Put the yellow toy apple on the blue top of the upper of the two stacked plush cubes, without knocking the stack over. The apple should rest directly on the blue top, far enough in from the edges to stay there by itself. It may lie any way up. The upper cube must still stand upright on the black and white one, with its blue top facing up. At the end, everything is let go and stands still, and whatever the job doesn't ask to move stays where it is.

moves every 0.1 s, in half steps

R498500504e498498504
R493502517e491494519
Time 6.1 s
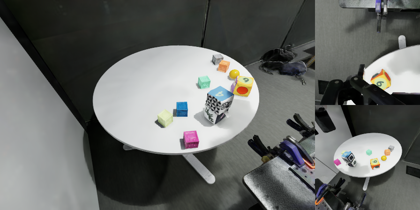C546 R620551359518598499412515455084e649457250

R486504539500500503500e483486542
R474508567e470478571
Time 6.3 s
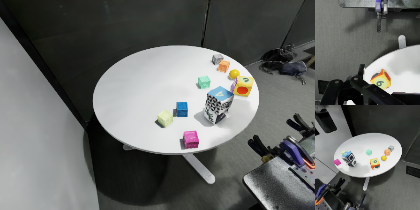C546 R620552360518598499412515455084e649457251

R463512600499498506500e455472606
R454524629497498507500e441470638
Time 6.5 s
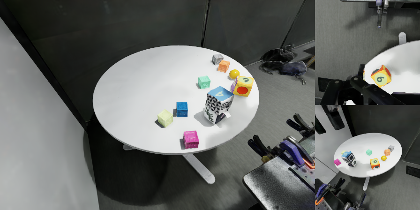C546 R618552366517599500412515454084e647455256

R449540652496498508500e432474667
R449558672494498509500e425486691
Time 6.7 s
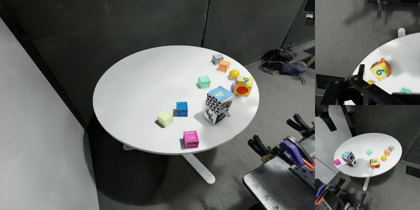C546 R614554375515599501412514454084e643453266

R449580687494498509500e422502711
R449600697495498511500e423522722
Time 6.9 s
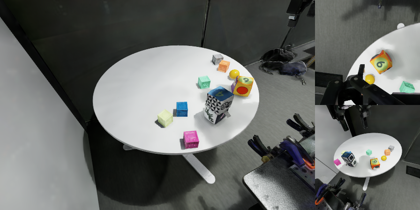C546 R610560386513599500412512453084e638453279

R450622701495498511500e427546727
R454642700495500511500e432570728
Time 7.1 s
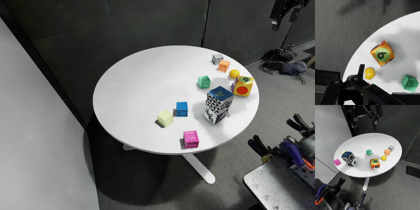C546 R607568399511599500412510453084e633455293

R459660694498500511500e440592722
R464674683498500511500e449612711
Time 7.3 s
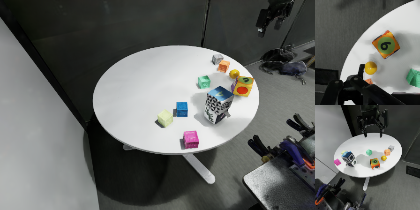C546 R605580411509600499412508453084e629461308

R467684667499500513500e459626694
R472686650499500513500e468636675
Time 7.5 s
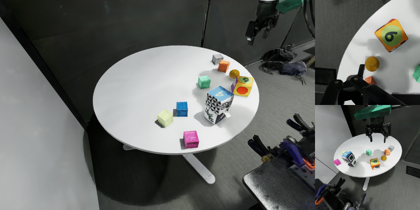C546 R603593421507600499412506454084e626469321

R478682634501500512500e476642652
R482672616501500512500e484640629
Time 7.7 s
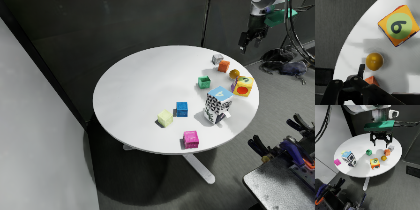C546 R603607428506600498411504454084e623478331

R487654598504500512500e492630606
R488630583504500512500e499616584
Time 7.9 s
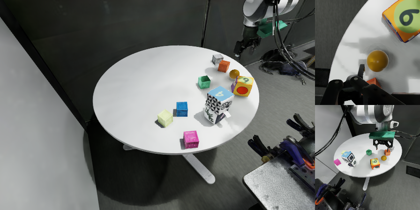C546 R603619433504600498411503454084e622486338

R491600566503500510500e503594562
R490566551504500509500e504568544
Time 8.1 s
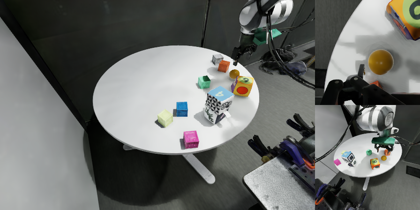C546 R603627436503600498411502454084e622493343

R489532543503500508500e506542525
R489510533503500508500
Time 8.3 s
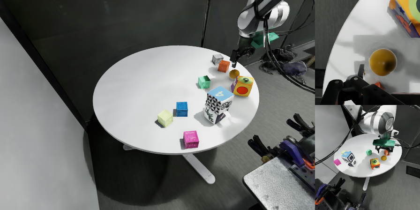C546 R603631438503600498411502454084e622496344

R490498527503500508500
R491494521502500506500
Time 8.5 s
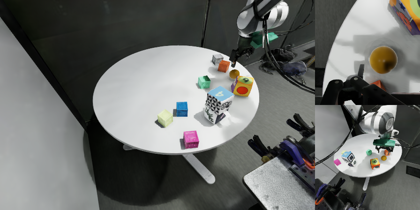C546 R602630439503600499411502454084e622496345

R493496517502500506500
R493498515
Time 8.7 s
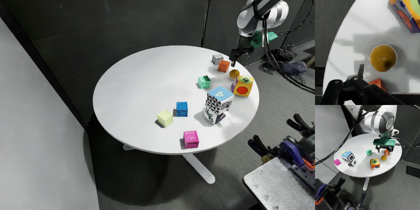C546 R602630440502600499411501454084e622496345

R494500512
R497502510
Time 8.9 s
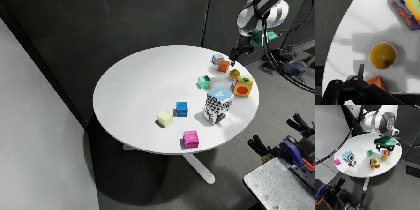C546 R602630440500600499411500454084e623496345

R499502506
hold
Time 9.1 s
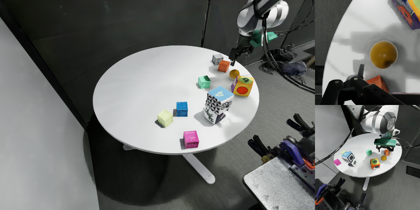C546 R602630441500600500411500454084e623497345

hold
hold
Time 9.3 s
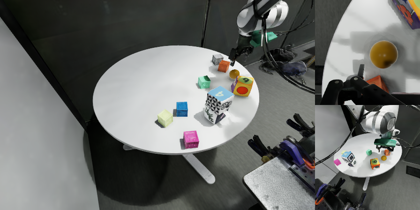C546 R601630441500600500411500454084e623497346

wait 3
R504520499
R507542503
R508566504
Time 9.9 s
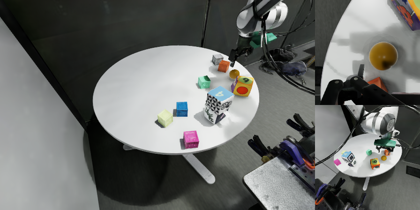C546 R602632440500600499411499454084e623499346

R509576509
R507574513
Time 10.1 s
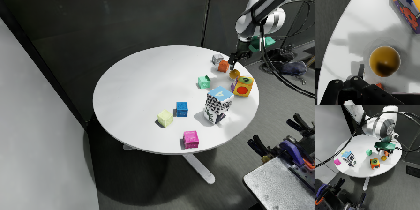C546 R602638440500600498411499454084e623502348

R505552514
R502540513
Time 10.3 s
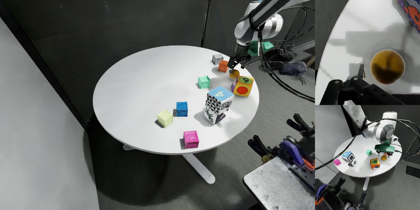C546 R602642440500600498411499454084e623505349

R500532514
R499528513
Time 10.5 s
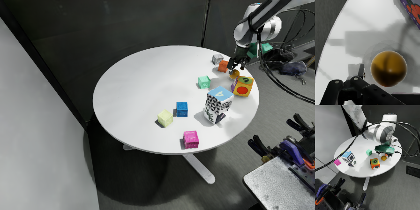C546 R602644440500600498411499454084e622507350

R501526512
R501526512
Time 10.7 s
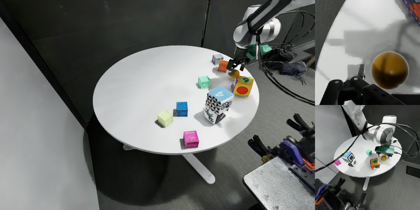C546 R602646440500600498411499454084e622508350

R501524512
R501524512
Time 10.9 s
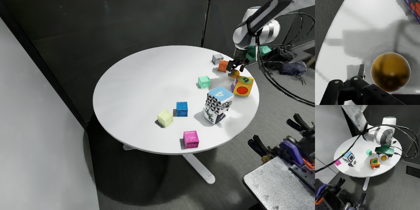C546 R602648440500600498411499455084e622509351

R500522510
R501518509
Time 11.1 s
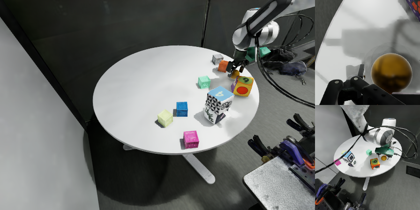C546 R602649441500600498411499455084e622510351

R501514509
R501508509
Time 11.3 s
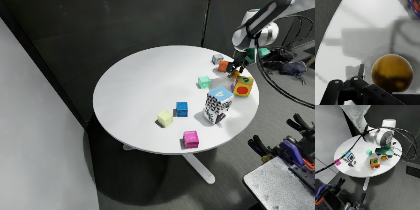C546 R602650440500600498411499455084e622511351

R501504509
R501502509
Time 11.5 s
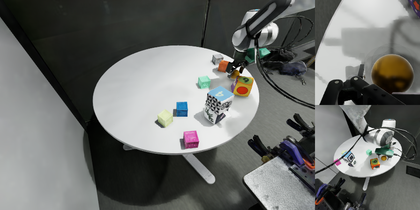C546 R602650441500600498411499455084e622511351

R501502509504500499460
R501502509504500499460
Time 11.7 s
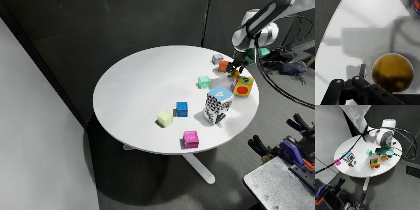C546 R602650441500600499411499455077e622511351

R502504506503500500460
R502504503502500499460
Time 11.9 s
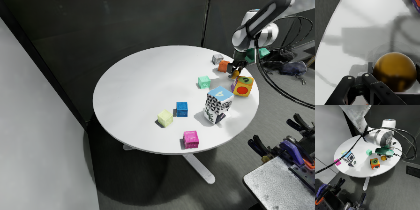C546 R602650442500600499411500455059e622511351

R501502502502500499460
R502504499500500500460
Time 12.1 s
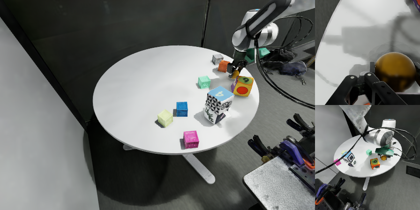C546 R602650442500600500411500455056e622511351

R503504498500500500460
R503504498500500500460
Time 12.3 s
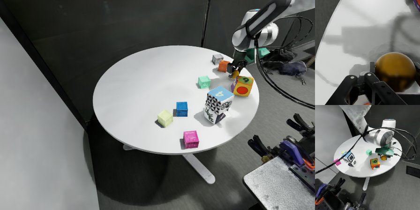C546 R602650442500600500411500455056e622511351

R503504498
R503504498
R503504498
R503504498
R503504498
R503504498
R502504496
R502504496
R502504496
R502504496
R502504496
R502504496
R501478494
R499452491
R490412475
R480374458
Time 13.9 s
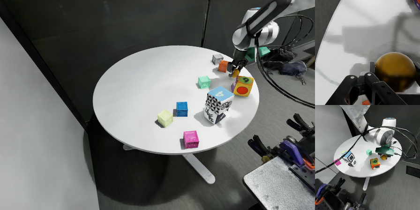C546 R602647443499600501411500454056e622509350

R466350431
R467374430
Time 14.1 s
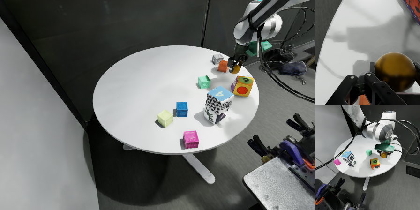C546 R600639442499600502411500454056e622503348

R462376409
R455386389493502497490
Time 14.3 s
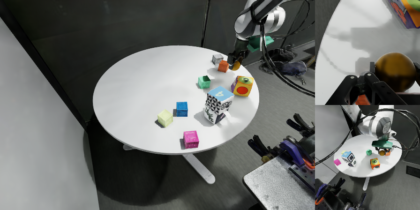C546 R597632438499600502412500453056e621496344

R449384374493504497490
R462406392493504497490
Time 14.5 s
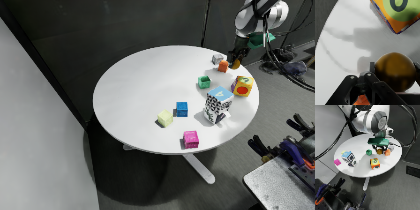C546 R593626432499600502412500453056e620490340

R464416395495504496490
R468424397495504496490
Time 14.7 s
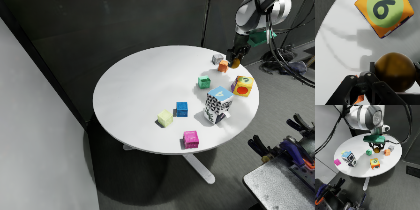C546 R589621427499600502412500453056e619484336

R467428396495504496490
R462428392
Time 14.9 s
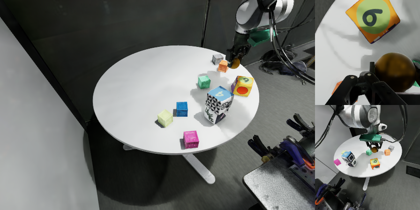C546 R587618422499600501412500453056e618481333

R459428391
R460428389
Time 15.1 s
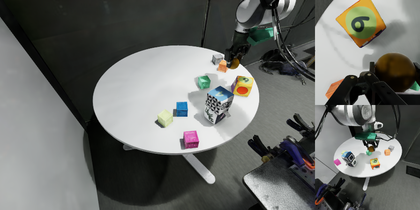C546 R583615416499600500412499453056e618477329

R460432389
R461436388
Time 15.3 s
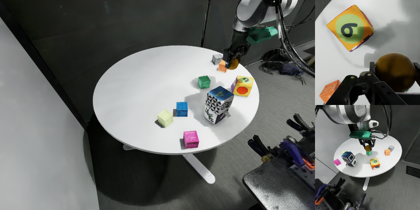C546 R579612410499600500412499453056e617474325

R461440388
R462446389
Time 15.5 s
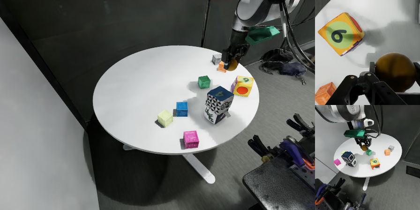C546 R575609404499600499412499453056e617471321

R462448389
R464452391
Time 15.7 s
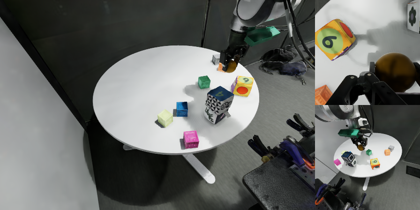C546 R571607397499600499412498453056e617468317

R464456391
R465462392
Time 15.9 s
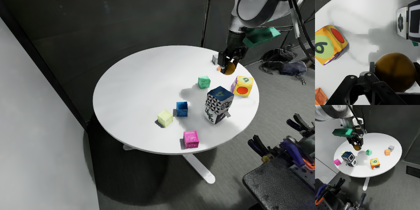C546 R566605391499600498411498454056e616466313

R464466395
R465476397
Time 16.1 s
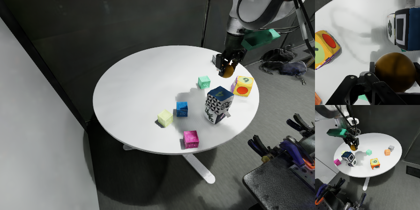C546 R562604384499600498411498454056e616464310

R469482402
R476488411
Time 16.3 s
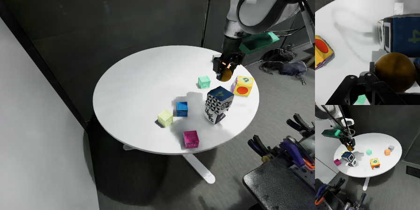C546 R559604378499600498411498454056e616463308

R482490424
R496486446
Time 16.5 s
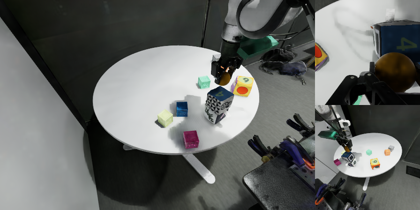C546 R556605373499600498411498454056e615463306

R502494462
R505498469
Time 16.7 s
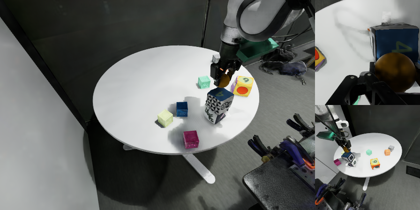C546 R555606371499600498411498454056e615463306

R506502471
R503504470
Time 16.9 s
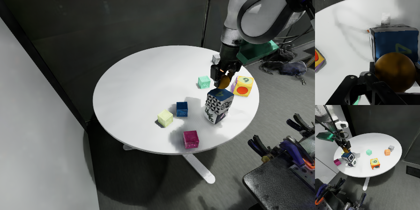C546 R555606370499600498411498454056e615463306

R502506472
R501508474
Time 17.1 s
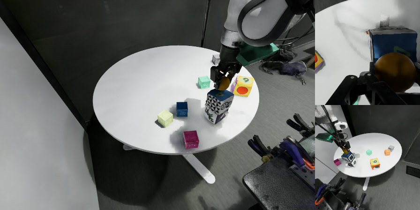C546 R555607369499600498411498454056e614463306

R501510477
R499510478
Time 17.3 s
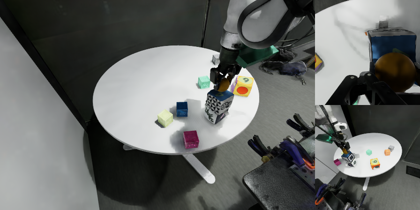C546 R555608368499600498411498454056e614463306

R500506480
R503502483
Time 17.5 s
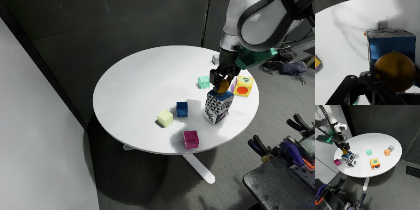C546 R554609368499600498411498454056e613463306

R504498485
R505494487
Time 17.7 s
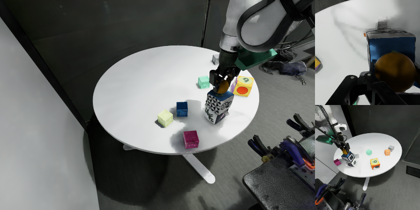C546 R554610368499600498411498454056e613464306

R505494487
R505494487
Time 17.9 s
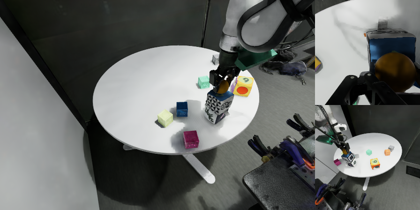C546 R554610367500600499411499454056e613464306

R503492488
R503492490
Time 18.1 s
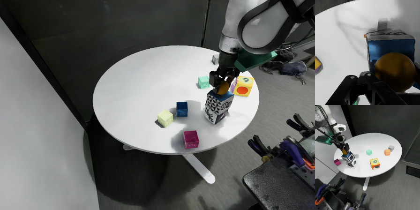C546 R554610366500600499411500454056e613463306

R504490495
R505490497
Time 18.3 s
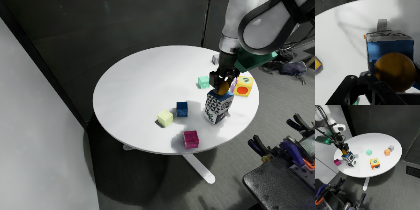C546 R554610366501600499411500454056e613463306

R504492499
R504494499
